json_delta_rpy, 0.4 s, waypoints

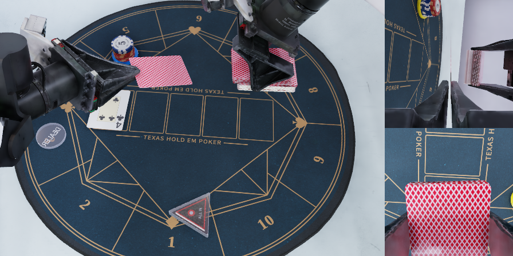R 388 -58 141, -3 56 -83, 100 2 -2, 63. L 371 133 141, 74 -62 -24, 9 -27 96, 0. Camera -127 16 731, 56 2 -83, 4 -100 0

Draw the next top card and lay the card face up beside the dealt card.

{"right": {"position": {"x": 0.0, "y": 0.1, "z": 0.0}, "grip": 0.66}, "left": {"position": {"x": -0.4, "y": 4.8, "z": -6.3}, "rotation": {"roll": 46.7, "pitch": -24.1, "yaw": -23.7}}}
